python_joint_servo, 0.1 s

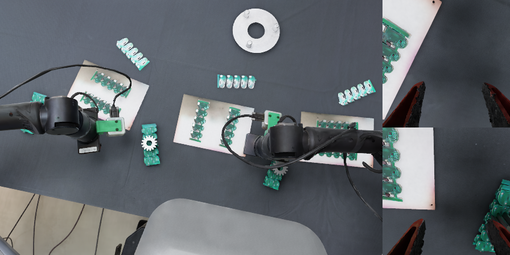R joints 19 151 -51 -25 -93 100, 312 -114 65, 2 2 -100, -2 -100 -2, 53. L joints -16 115 -45 23 80 0, 278 315 59, -3 -3 -100, -95 -30 4, 52. Camera 213 51 919, 15 3 -99, 17 -98 0
right.servo_j([0.336, 2.627, -0.895, -0.432, -1.629, 1.746])
right.gripper.move(0.053)
left.servo_j([-0.288, 2.003, -0.778, 0.404, 1.403, 0.000])
left.gripper.move(0.052)

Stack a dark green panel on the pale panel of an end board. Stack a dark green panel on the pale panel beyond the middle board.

right.servo_j([0.376, 2.808, -1.140, -0.375, -1.607, 1.734])
right.gripper.move(0.052)
left.servo_j([-0.356, 2.057, -0.944, 0.345, 1.393, 0.445])
